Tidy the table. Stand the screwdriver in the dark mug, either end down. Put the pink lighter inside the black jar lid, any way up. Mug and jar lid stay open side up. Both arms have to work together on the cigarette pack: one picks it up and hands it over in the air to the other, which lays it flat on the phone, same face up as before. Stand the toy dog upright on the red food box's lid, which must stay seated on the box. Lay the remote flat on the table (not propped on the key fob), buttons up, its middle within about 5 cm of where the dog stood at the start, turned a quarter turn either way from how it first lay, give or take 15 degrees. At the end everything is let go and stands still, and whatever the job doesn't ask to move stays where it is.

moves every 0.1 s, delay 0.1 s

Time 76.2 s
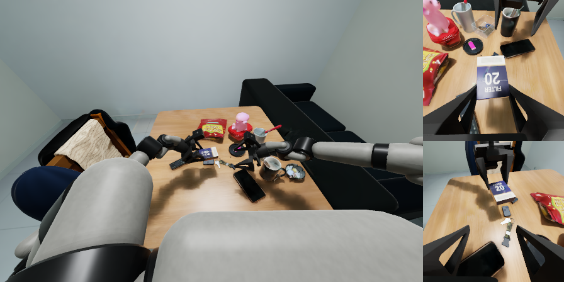C545 R523618340414551509511500599089e611543278 L491621346573568511514501401057e423584257

R489502498e499508500 L513496489500518501490
R496499500 L509495493500514501490
R500498503 L505497497500507501490
R501498503 L504498499
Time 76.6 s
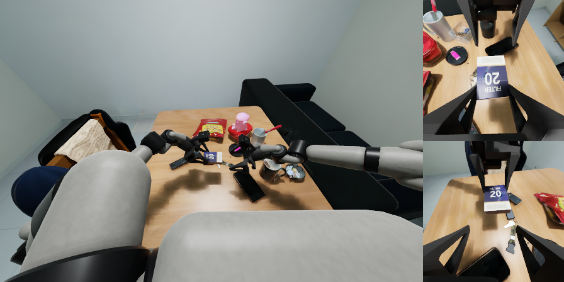C545 R519620338414551508511502599089e610546278 L496620342572569494491501400057e423581262

R501498503 L502500499
R501498503 L502500498
R500498503 L502500499
R500498502
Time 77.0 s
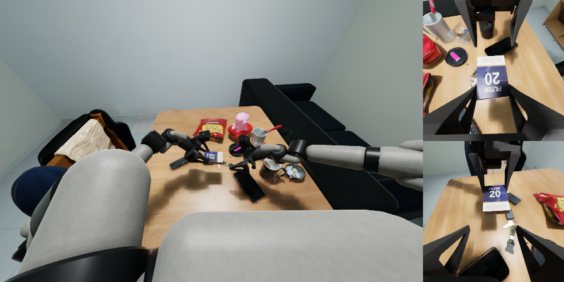C545 R519620339414551509511501599089e610546278 L496620342571570493490501401057e423580262

hold
hold
hold
R489499503500498500500
R478500505500496500500
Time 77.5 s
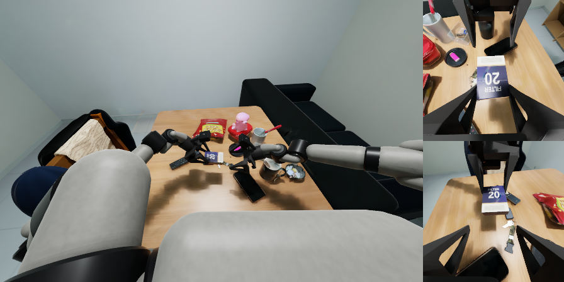C545 R519620339415551509511501599089e610547279 L496620342572569493489501401057e423581262

R472499505500496501500
R476500502500497500500
R483502501500498500500
R487501502500498500500
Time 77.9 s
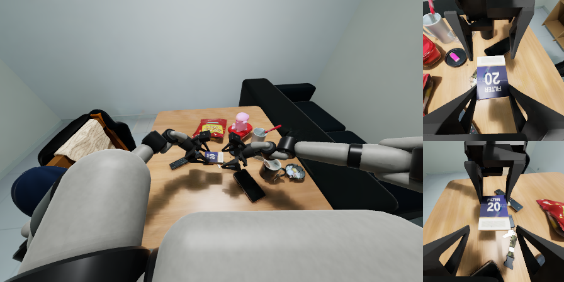C545 R510620341414551505507500600089e606550283 L496620342572569493489501401057e423581262

R491502502
R493502501
R497501500499500500460
R499501501499500500460
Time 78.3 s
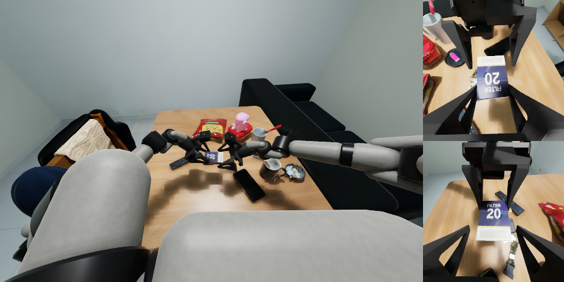C545 R506620341414551504505500600082e604552285 L496620342572569493489501401057e423581262

R500501501499500500460
R500500500499500500460
R500500500500500500460
R500500500500500500460
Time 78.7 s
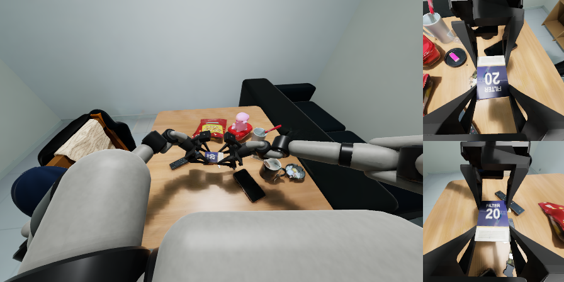C545 R506620341414551504505500600057e604552285 L497620342572569493489501401057e423581262

L500500500500500500528
L500500500500500500528
L500500500500500500525
L500500499500500500506
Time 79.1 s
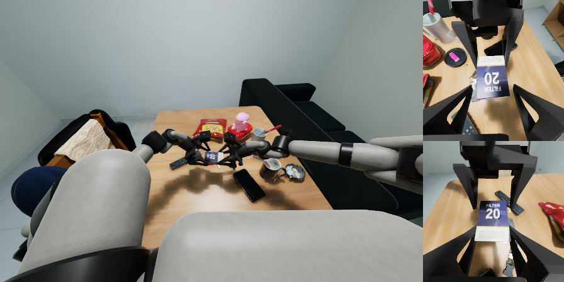C545 R506620341414551504505500600057e604552285 L496620342572569493489501401081e423581262

hold
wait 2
R512501496500505500490 L490495501
R524503493500510500490 L481491502
R541508485499517500490 L470488503500500500505
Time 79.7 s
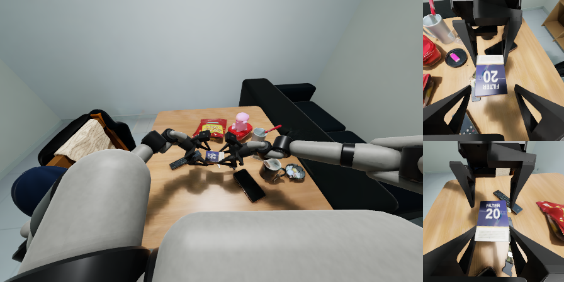C545 R509620342415552509509499600057e606550283 L495619342572569493489501401084e422580262

R549511479498522500490 L466487501499501500505e484479495
R556515472498526499490 L468490500499500501505e484478496
R559516471499528499490 L471491501
R554520472499527500490 L484493501
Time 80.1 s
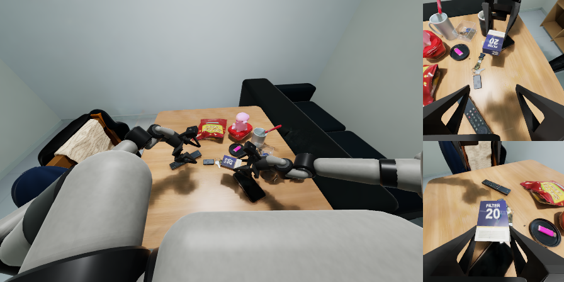C545 R528625334422553535540499592057e614545271 L484614343572569493489501401089e417574260

R548522474499526500490 L494499498
R532521480499520501490 L499501497
R520519485499515501490e504512488 L499500498e497492502
R509510493499508501490e503509493 Le497492502
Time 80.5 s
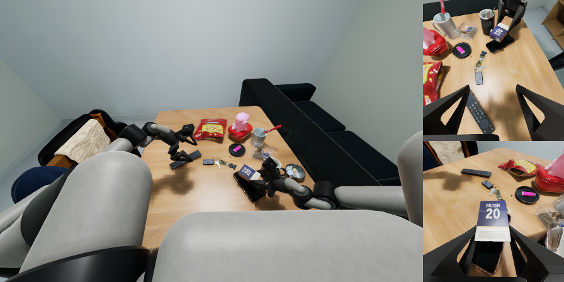C545 R545634326438553557567500574057e618543263 L481613343572569493490501401089e416572260

R503503495499503500490 L498499500
R498497498 L499498501
R499496500
R500497500
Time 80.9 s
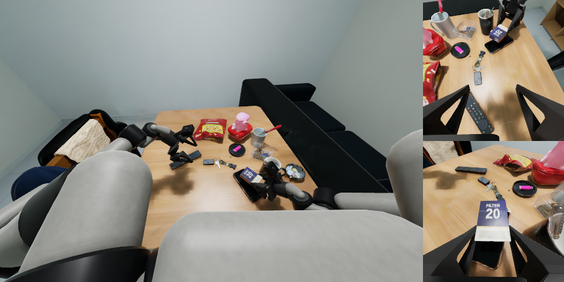C545 R547636324440554559571501571057e618546261 L481613343572569493489500401089e416571260

R500497499
R500498499
hold
hold
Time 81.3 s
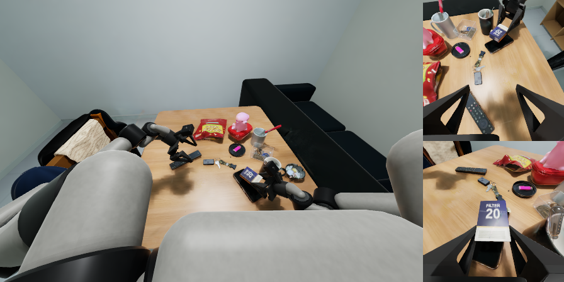C545 R547636324440554560571500571057e618546261 L481613343572569493489501401089e415571260

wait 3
R499510500
R499520501
R499524501
R498519502
R498513504
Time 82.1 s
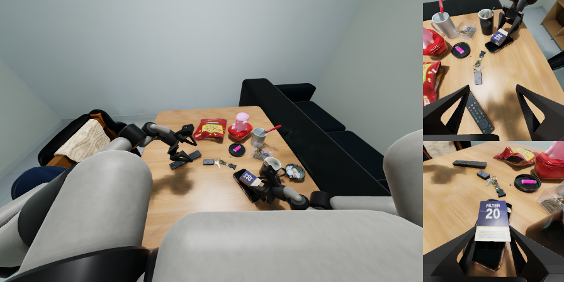C545 R547643324441555559571500571057e617551262 L481613343572569493489501401089e415571260

R499511503
R499508503
R499507502
R499503503501500501524e500508496
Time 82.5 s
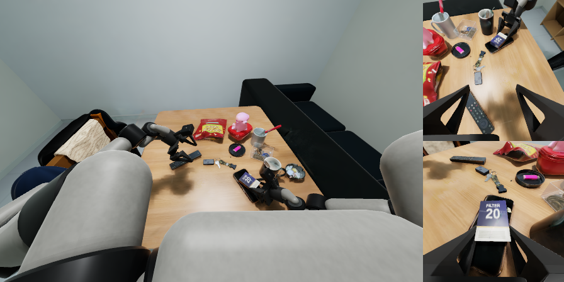C545 R547647324441555559571500571057e616555263 L481613343572569493489501401089e415571260

R499501503501500501524e501505496
R499501499500500501521
R500502497
R500501497
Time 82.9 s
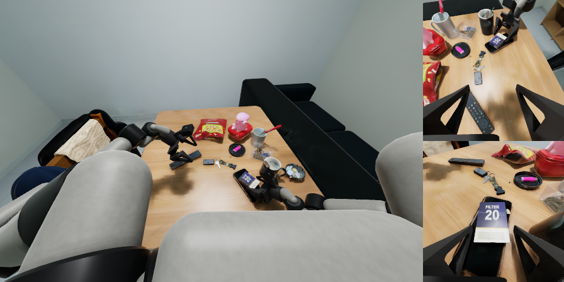C545 R547647326441553561571499570079e616556262 L481613343572569493489501401089e415571260

R500501498
hold
R504486494
R509470490
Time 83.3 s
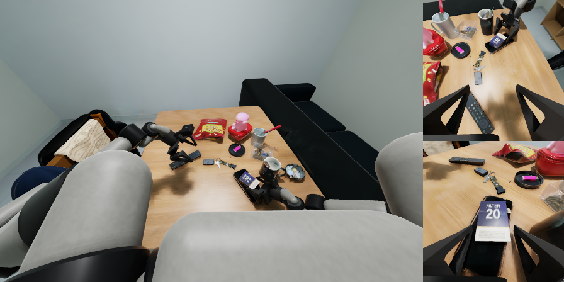C545 R547647324440553560571500570079e617555261 L481613343572569493489501401089e415571260

R511453492500500500509
R512443499501501499509
R508449500501501500507
R507462501
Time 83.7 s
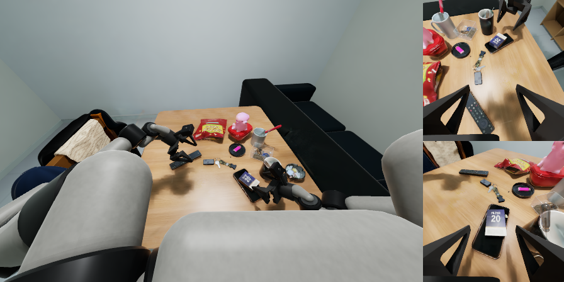C545 R549629321439552560570500571087e620540258 L481613343572569493489501401089e415571260

R504481501
R501493500
R500499500
hold
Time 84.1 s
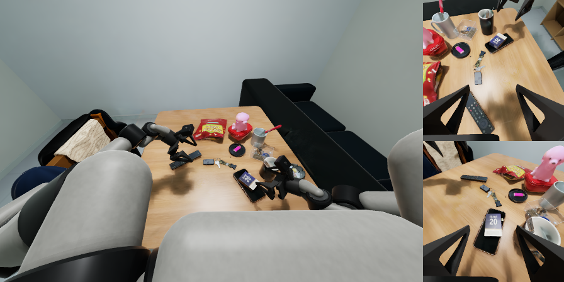C545 R551623321440553561571499571088e620532255 L481613343572569493489501401089e415571260

hold
hold
hold
hold
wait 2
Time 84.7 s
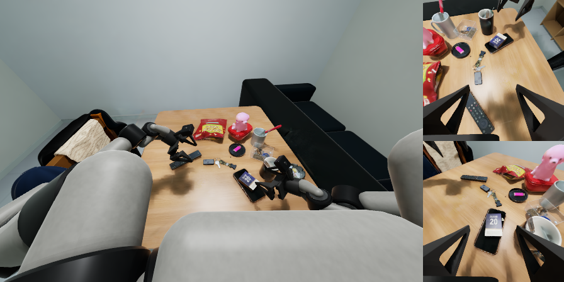C545 R551623321440553560571500570088e620532255 L481613343572569493489501401089e415571260

hold
hold
hold
hold
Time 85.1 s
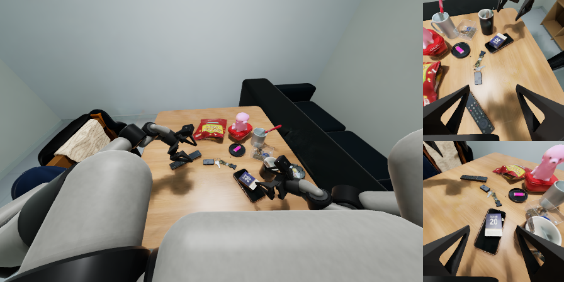C545 R551623321440553560571500570088e620532255 L481613343572569493489501401089e415571260

done
